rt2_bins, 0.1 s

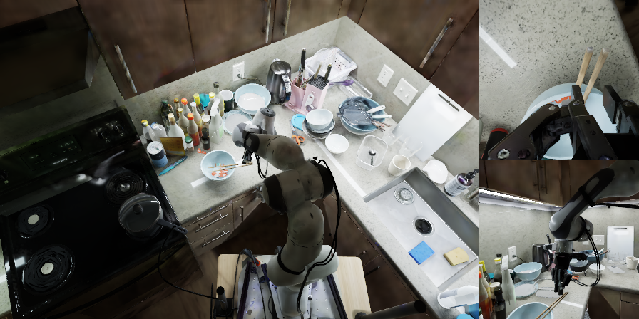R 560 200 145, -9 26 -96, -99 5 11, 28. Camera -256 219 1456, 53 0 -85, 1 -100 0

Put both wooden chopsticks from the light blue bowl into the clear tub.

0 128 128 128 128 128 128 176
